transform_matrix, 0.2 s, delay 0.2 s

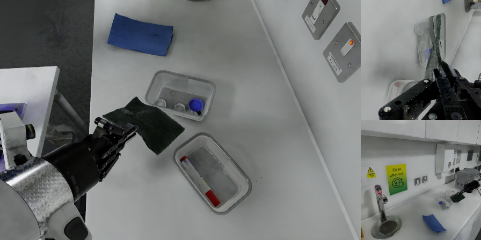R 513 -156 156, 47 67 -57, 31 47 82, 8. Camera 598 -340 555, 3 45 -89, 100 -7 0
matrix: -0.824 0.309 0.474 0.513 0.566 0.474 0.675 -0.156 -0.016 0.825 -0.566 0.156; gripper: 0.008

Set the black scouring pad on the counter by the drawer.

matrix: -0.764 0.321 0.560 0.459 0.646 0.378 0.664 -0.181 0.001 0.869 -0.496 0.087; gripper: 0.000
